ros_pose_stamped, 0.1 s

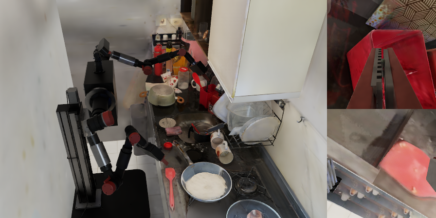R 312 -399 77, 56 2 -83, 50 -81 31, 70. L 763 311 175, 62 -33 -71, 18 -82 54, 1. Camera 154 -1553 1226, 12 82 -56, 99 -14 0
right_pose: {position: {x: 0.3116, y: -0.3992, z: 0.0767}, orientation: {x: 0.909, y: 0.297, z: 0.280, w: 0.079}}
right_gripper: {position: 0.0700}
left_pose: {position: {x: 0.7633, y: 0.3110, z: 0.1748}, orientation: {x: 0.907, y: 0.179, z: 0.296, w: 0.242}}
left_gripper: {position: 0.0014}

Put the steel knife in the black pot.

right_pose: {position: {x: 0.3117, y: -0.3994, z: 0.0766}, orientation: {x: 0.910, y: 0.296, z: 0.280, w: 0.079}}
left_pose: {position: {x: 0.7656, y: 0.3149, z: 0.2017}, orientation: {x: 0.910, y: 0.165, z: 0.310, w: 0.222}}
left_gripper: {position: 0.0000}
